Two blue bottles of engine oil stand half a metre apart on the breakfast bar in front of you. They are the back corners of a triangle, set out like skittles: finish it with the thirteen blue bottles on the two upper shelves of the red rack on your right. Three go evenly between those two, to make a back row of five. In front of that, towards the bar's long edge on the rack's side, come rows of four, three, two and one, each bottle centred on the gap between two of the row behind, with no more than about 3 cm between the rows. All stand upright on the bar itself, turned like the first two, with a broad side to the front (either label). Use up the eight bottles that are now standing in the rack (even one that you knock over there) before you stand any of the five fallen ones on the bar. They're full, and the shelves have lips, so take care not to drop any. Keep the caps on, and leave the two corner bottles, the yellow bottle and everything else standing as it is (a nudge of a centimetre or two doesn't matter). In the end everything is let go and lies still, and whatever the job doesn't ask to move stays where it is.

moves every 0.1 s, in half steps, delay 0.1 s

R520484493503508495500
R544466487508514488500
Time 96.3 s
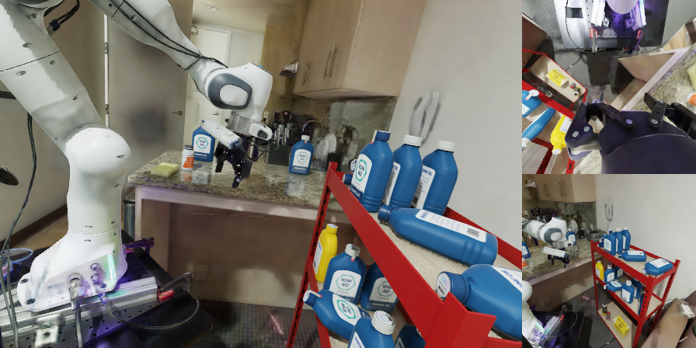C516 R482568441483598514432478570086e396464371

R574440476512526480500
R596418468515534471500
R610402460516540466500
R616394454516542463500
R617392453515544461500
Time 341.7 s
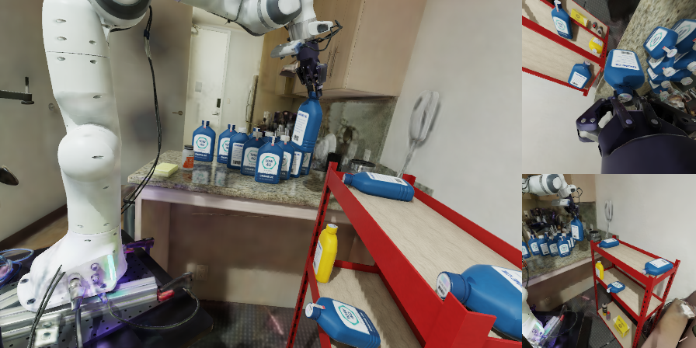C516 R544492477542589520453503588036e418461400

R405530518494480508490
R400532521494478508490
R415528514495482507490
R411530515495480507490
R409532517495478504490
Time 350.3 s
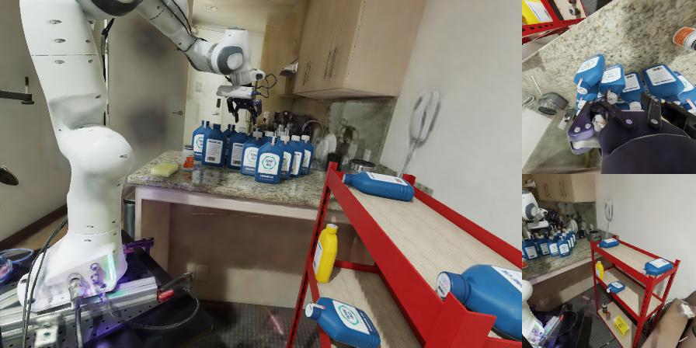C516 R491528518521590537408506538073e408460397

R561512448492528506500
R565512447491530508500
R573512441489534509500
R562510456491526508500
R566508457491528508500
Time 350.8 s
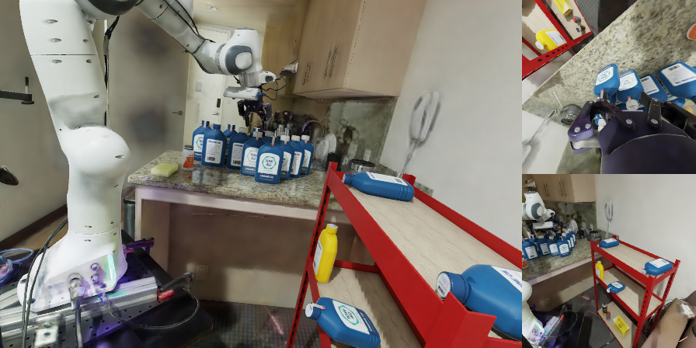C516 R503530506525592529417504556073e409460397

R572510458489530509500
R582512454488534510500
R569510467491526511500
R574512466491526511500
R577512464492528512500
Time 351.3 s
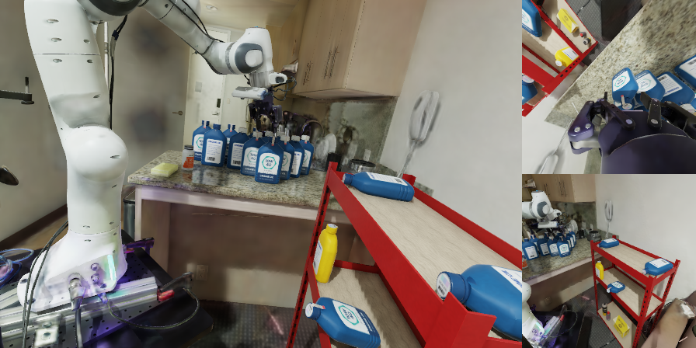C516 R512530498526594522427504568073e411461398

R586514456490532513500
R571512469491526511500
R574512466492526512500
R577512464490528513500
R585512455492532515500
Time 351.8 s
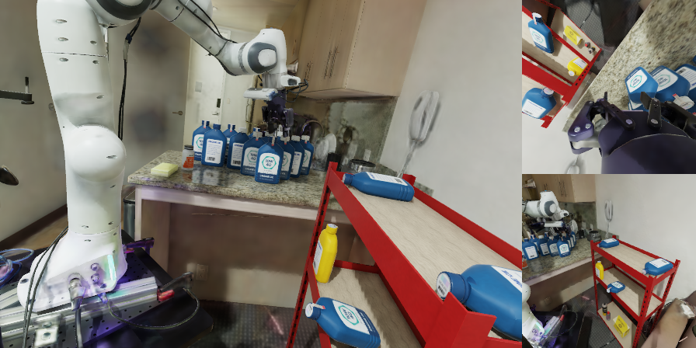C516 R524532488524596514440503580073e417461401

R572510468492526512500
R575512465492526512500
R577514464493530514500
R586514456493534514500
R574514466495526512500
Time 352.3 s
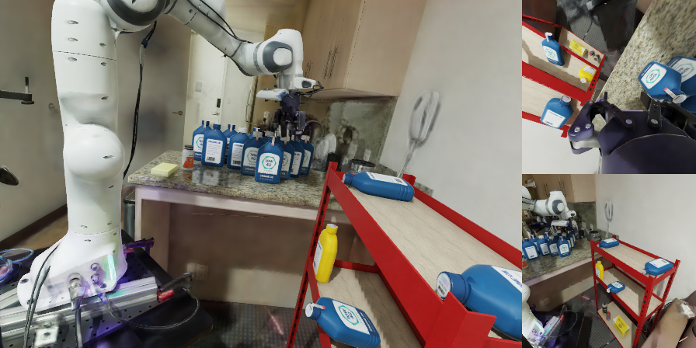C516 R534533480520598508453502588073e423462403

R577514464495526512500
R578516463495528512500
R586516453496532514500
R572514465495526512500
R577516464496528514500
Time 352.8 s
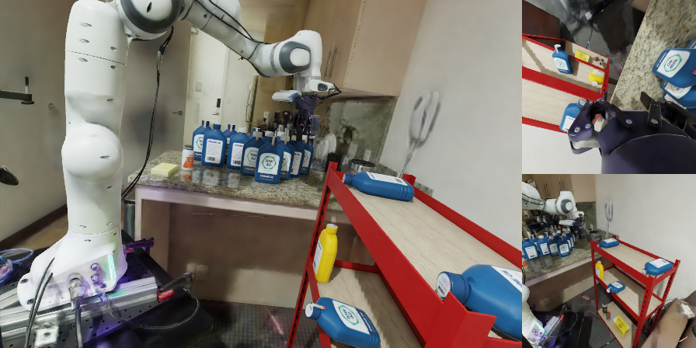C516 R546534470517599504469502595073e431465406

R578516463498530513500
R586516456499532514500
R572516468500526513500
R574518466502526514500
R577518467503530516500
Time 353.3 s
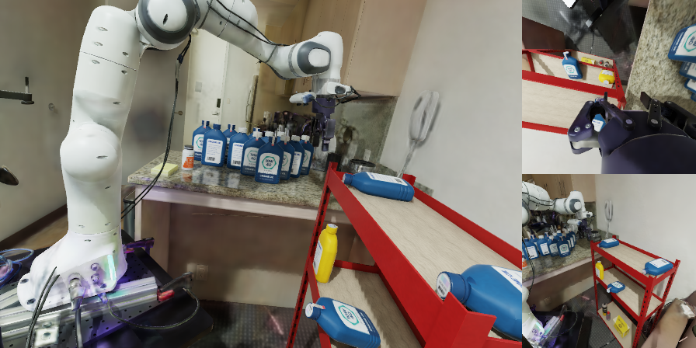C516 R558535461513599499486503599073e440468409

R580518464503532516500
R572518473504526515500
R567520477505524512500
R560520484505520512500
R554518486505520512500
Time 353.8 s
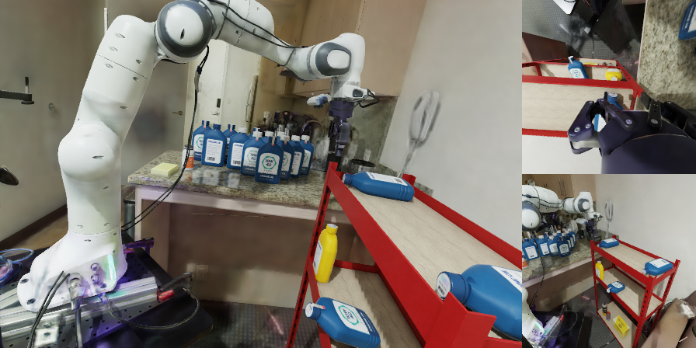C516 R568535452508600498502502600073e450474411

R548516488505516512500
R542516491506514510500
R536516496505512509500
R531516497505510509500
R527516498505510509500
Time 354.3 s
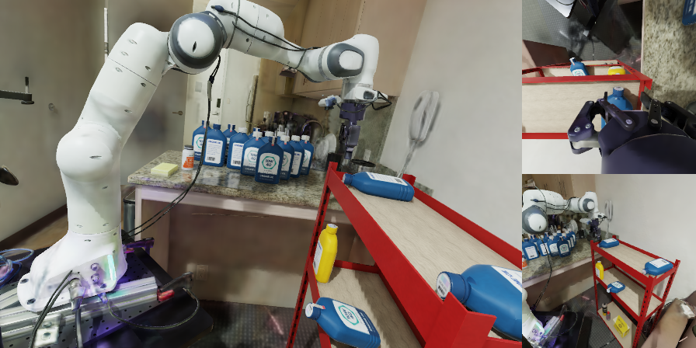C516 R574536448506600497511502599073e457478412

R527518498505510509500
R526518496505508509500
R523518499506506508500
R517518501506504508500
R512518505506504508500
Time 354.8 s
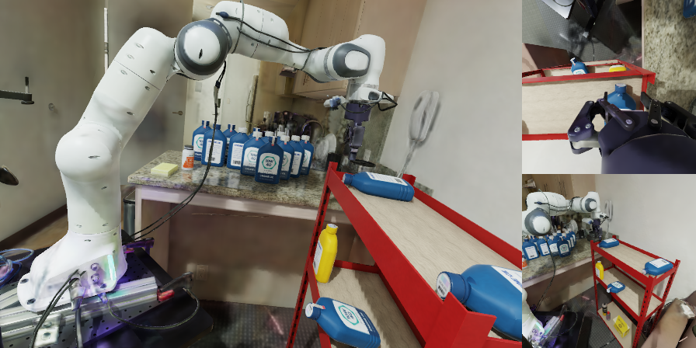C516 R577536447505600497515502599073e460481412

R508516506506504508500
R508516506504502507500
R507516505504502507500
R510516505504502505500
R510510505
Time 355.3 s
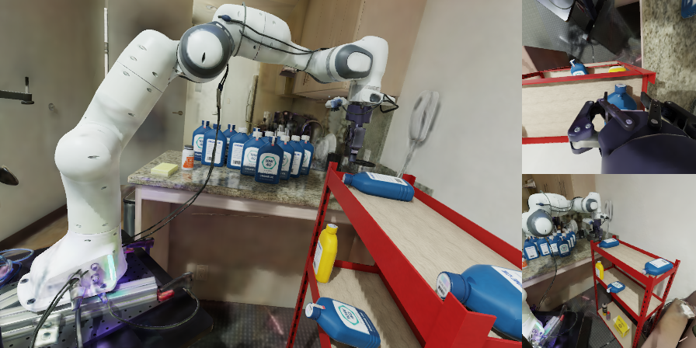C516 R578537447502600498516501599073e462483413

R505502503
R500496503
R497492503
R497494503
R496498501
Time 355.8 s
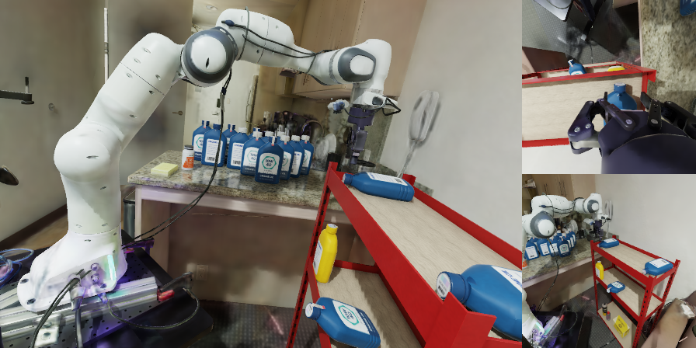C516 R579538447502600500517500599073e464485413

R496500498
R496502498
R497502497
R496502498
R496502498
R496502498
R496502498
R496500498
R496500498
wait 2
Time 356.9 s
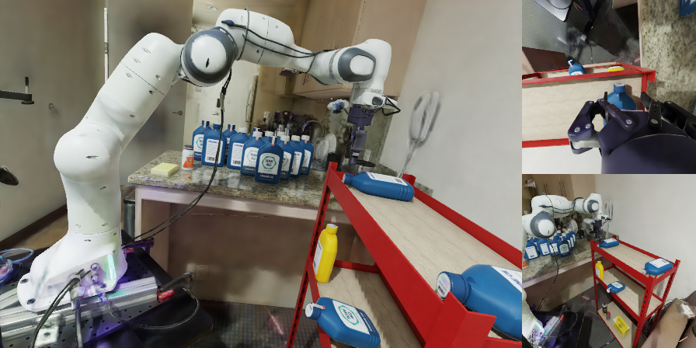C516 R579538448501600500517500599073e464485413

hold
hold
hold
hold
R506502500
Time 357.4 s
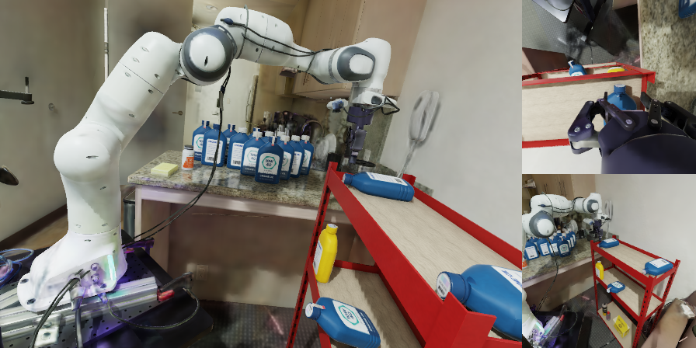C516 R578538447501600500517500599073e463484412

R506502500
R504528499
R502552499
R499550496
R495554497
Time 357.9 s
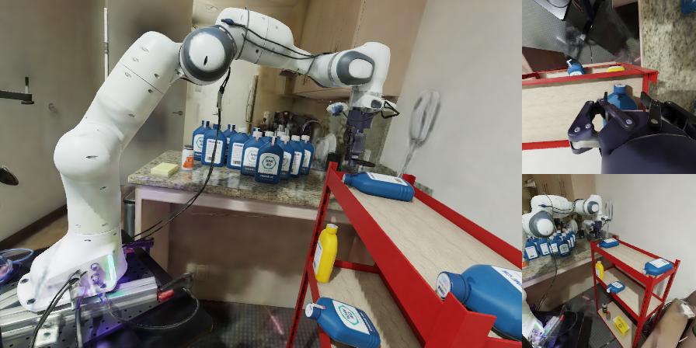C516 R579543447502600500517500599073e463484412

R493546495
R495542497
R493528498
R495524497
R496520498
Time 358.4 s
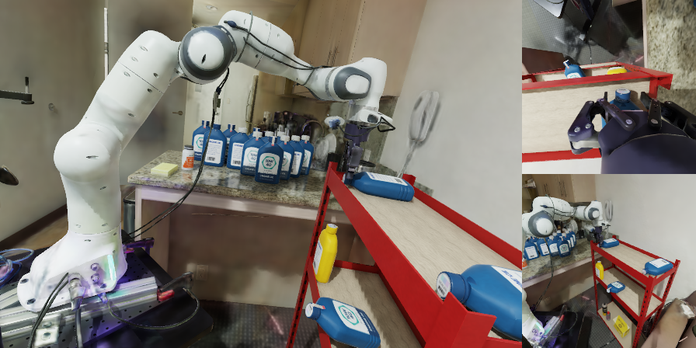C516 R579551447501600500517500599073e462483412

R496518498
R499518498
R499514498
R499514498
R499514498
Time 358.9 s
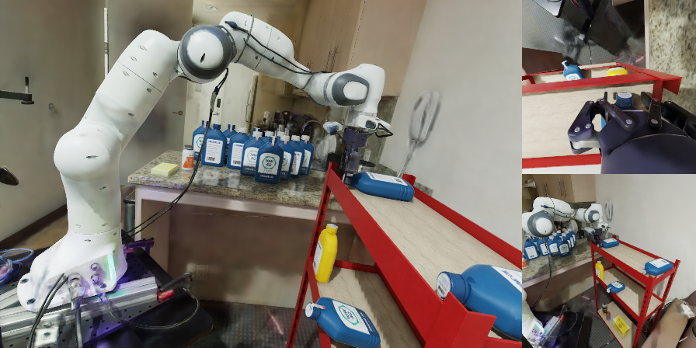C516 R579555447501600500517500598073e462483412

R499512498
R499508498
hold
hold
R502496499
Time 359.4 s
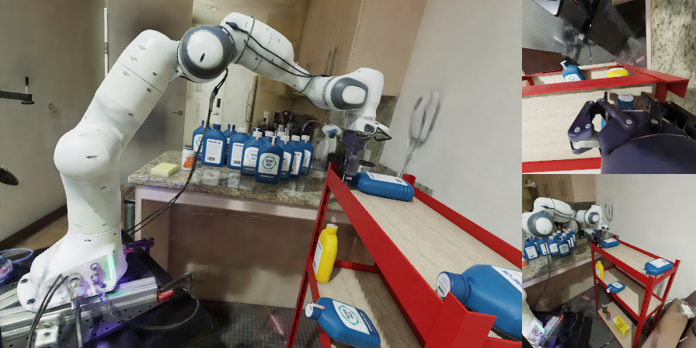C516 R578557447501600500517500598073e462483412

R502496499499498498460
R502496499499498498460
R502498499498498501460
R500500497498498501460
R502500496498498501460
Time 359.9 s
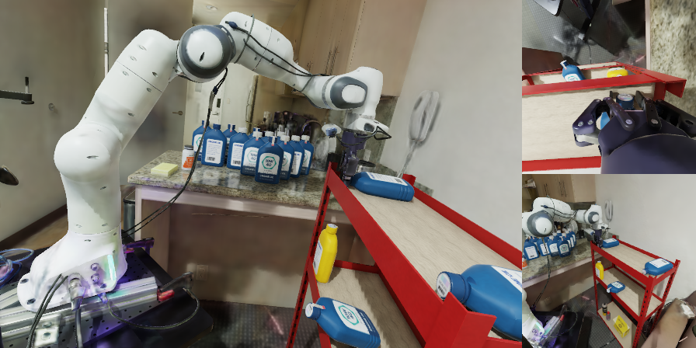C516 R578557447502600500517499599043e462482412

R502500496498498501460
R500500497498498501463
R500500497498498501463
R500500497498498501463
hold
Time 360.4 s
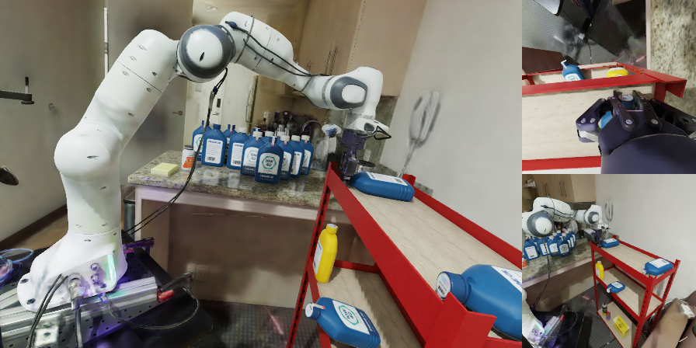C516 R578557447502600500517500599037e462482412

hold
hold
hold
hold
hold
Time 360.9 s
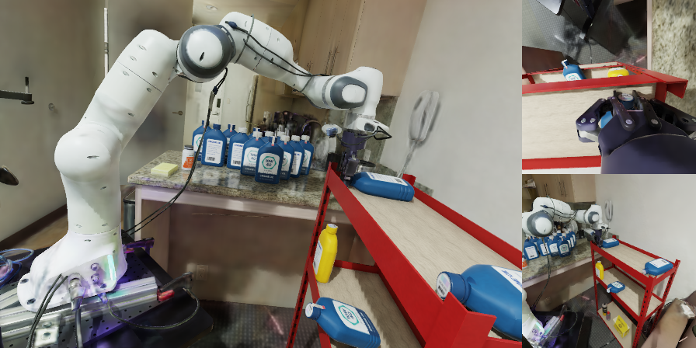C516 R578557447502600499516500599037e462482412

hold
hold
R501482502499500496490
R501464502499500490490
R501438502499500483490
R504412502499502477490
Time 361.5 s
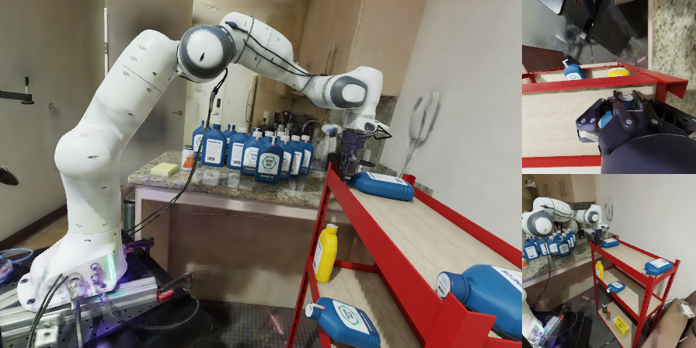C516 R578556447502600498515502599037e461482413

R510392502500502472490
R513384502500504469490
R517384501501504467490
R523390499500504466490
R530396498502504465490
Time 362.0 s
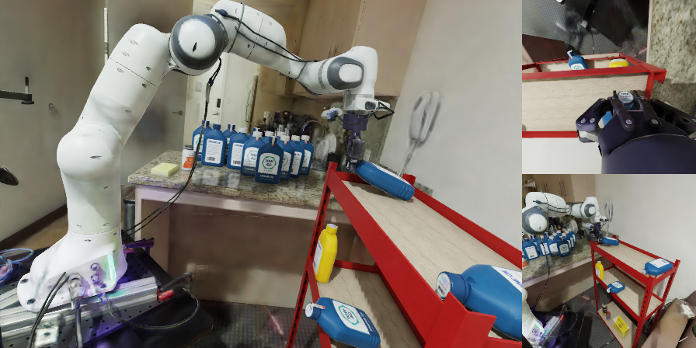C516 R581539446516599495514503599037e456478412

R537400497502504465490
R546404498502504465490
R551406496502504465490
R563408497502504465490
R571408497500504463490
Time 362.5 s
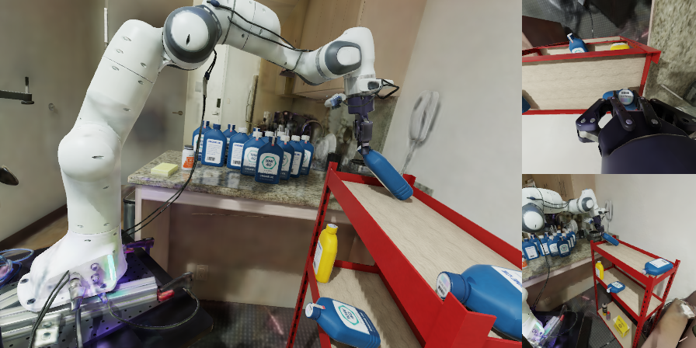C516 R588527444530595493515503599037e454476411

R580412498502502462490
R588418499500502460490
R589418500500502460490
R588414502500502460490
R562400508503502466490
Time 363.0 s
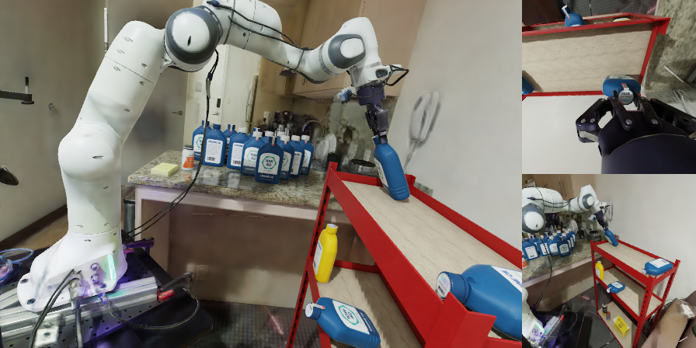C516 R599517442545589490515503599037e455477411

R539386512504502471490
R517372514504500473490
R506364516503500476490
R500390513504502481490
R498418507503502485490
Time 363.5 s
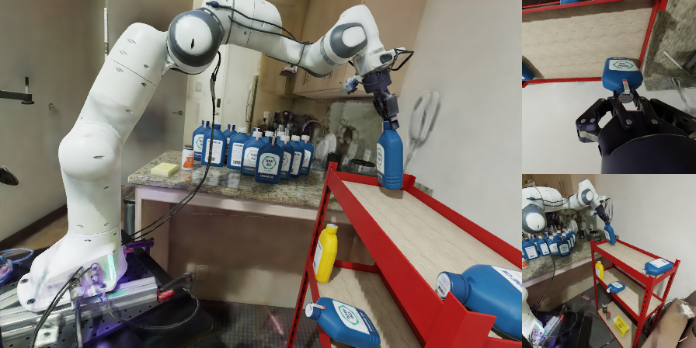C516 R603503443555583490515503599037e456478412

R503442503504502486490
R504456502504502489490
R504460502504502489490
R504460502504502489490
R503462503505502490490
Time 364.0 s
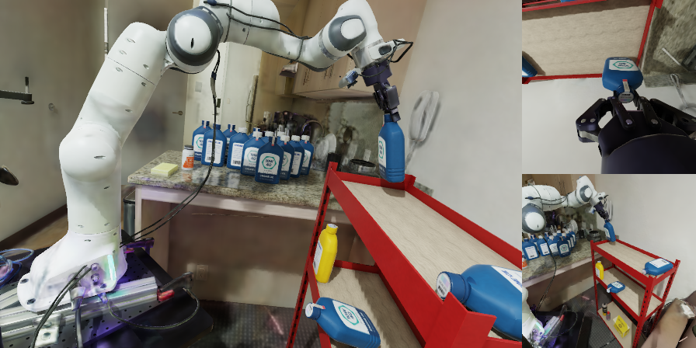C516 R603499443556582489516502599037e455477412

R504468505504500492490
R503480503503500495490
R503492503
R504502502
R504508502
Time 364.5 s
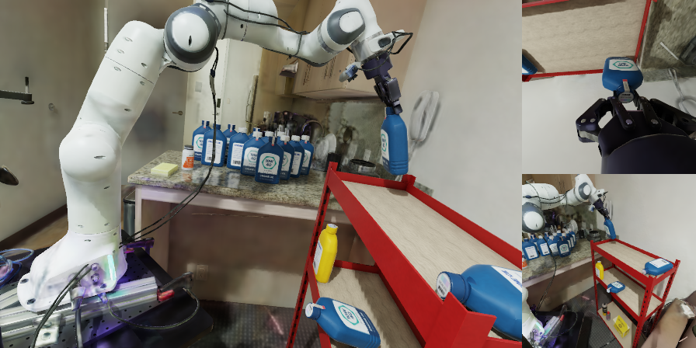C516 R603494443559580490517500599037e454476412

R503508500
R503508500
R473504496500492503490
R443502491500484506490
R438498489500484506490
R413494487501478510490
R395492487502474512490
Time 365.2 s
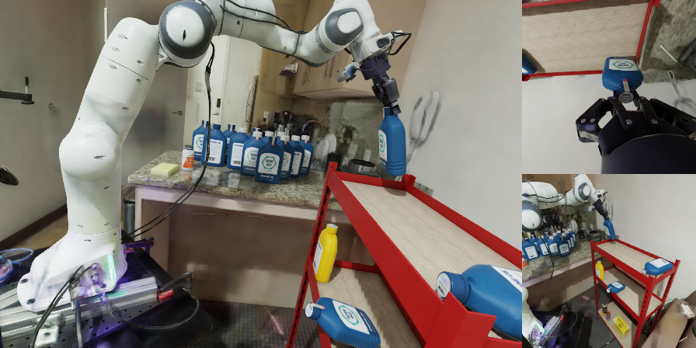C516 R599495441559580492513501599037e449473409

R382494490503468513490
R398498494503474510490
R395500497503472510490
R391502501502470512490
R383504502503466513490
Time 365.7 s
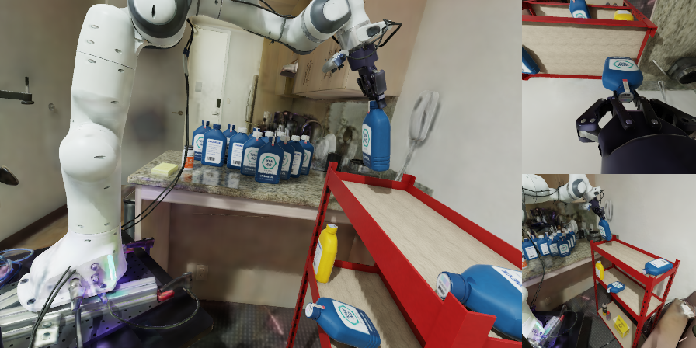C516 R586493439556583498502502600037e438466404

R400502503503472510490
R393502504503472510490
R387502506502470512490
R379502508502466514490
R394502508500472513490
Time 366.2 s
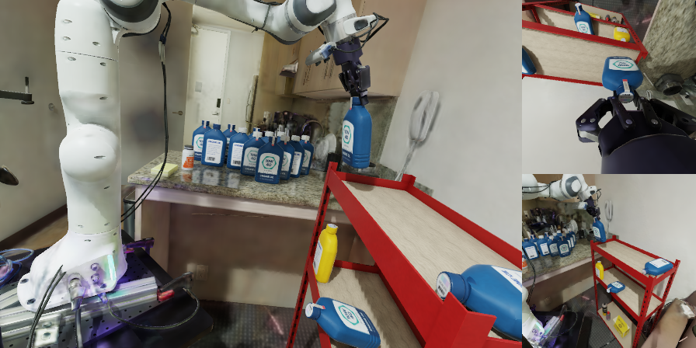C516 R571493438551586505487502599037e426462398

R390502512500470513490
R386504517500468513490
R378506522502464514490
R395506521500470513490
R393506525500470513490
